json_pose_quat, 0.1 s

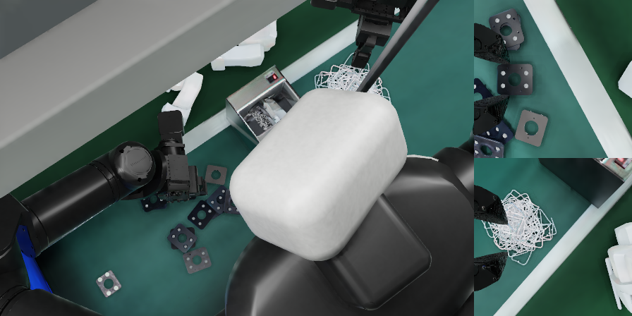R 303 -366 143, 1 0 -100, 67 -75 0, 40. L 286 103 16, 0 0 -100, -48 -88 0, 44. Camera 73 110 1128, 19 -13 -97, -57 -82 0
{"right": {"position": [0.303, -0.366, 0.143], "rotation": [0.002, 0.934, 0.356, 0.002], "gripper": 0.040}, "left": {"position": [0.286, 0.103, 0.016], "rotation": [0.002, 0.968, -0.250, 0.000], "gripper": 0.044}}

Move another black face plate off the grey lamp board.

{"right": {"position": [0.304, -0.366, 0.143], "rotation": [0.001, 0.934, 0.356, 0.002]}, "left": {"position": [0.286, 0.102, 0.012], "gripper": 0.057}}
